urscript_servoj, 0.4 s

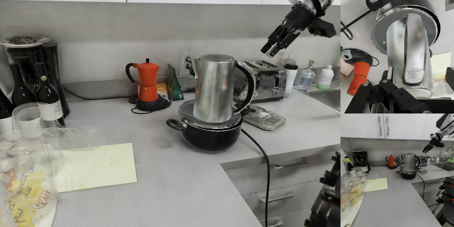R joints -48 -11 21 -140 51 134 -95, 499 -151 346, 45 33 -83, -55 83 3, 75. Camera 256 654 515, 56 -69 -46, -77 -64 2
servoj([-0.8400, -0.1902, 0.3680, -2.4368, 0.8953, 2.3474, -1.6653])
rq_move(36)

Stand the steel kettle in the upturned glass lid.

halt
